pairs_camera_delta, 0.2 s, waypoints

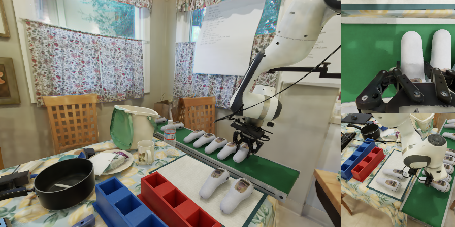R 361 199 830, -13 93 36, -67 -35 66, 50. Camera 471, 4 -96 -27

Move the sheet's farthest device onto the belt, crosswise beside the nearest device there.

position x=+2 y=+1 z=-3 rotation rx=-0.2 ry=+0.3 rz=+0.0 grip=-40
